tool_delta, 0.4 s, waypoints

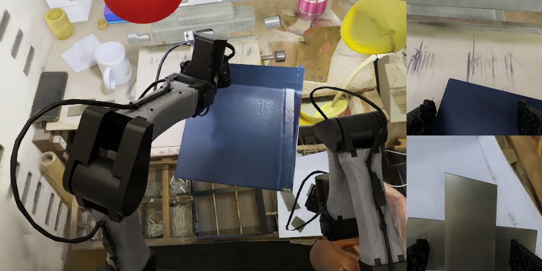R 267 1023 393, 18 79 59, 92 9 -39, 64. L -48 689 604, 0 60 80, 100 -8 5, 61. Camera 816, -7 86 51, 100 8 0

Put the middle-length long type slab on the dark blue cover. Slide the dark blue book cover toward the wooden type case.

R500500500500500500499 L488530492494496497499
